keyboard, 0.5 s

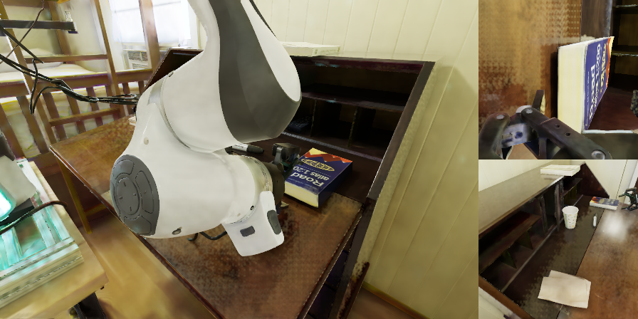R 107 266 398, 57 44 69, 29 -90 32, 84. Camera 299, 0 47 88, 100 0 0

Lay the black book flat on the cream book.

> d1 f5 x1
